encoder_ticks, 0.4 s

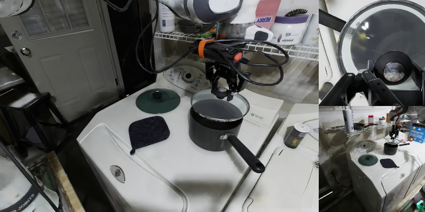R joints -10 20 -16 -90 5 111 -17, 610 -262 206, 0 0 -100, 14 99 0, 55. Camera 162 -469 500, 53 62 -58, 73 -68 -6
1935,2278,1869,1020,2101,3306,1851,55

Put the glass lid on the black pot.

1936,2273,1869,1011,2101,3310,1852,15
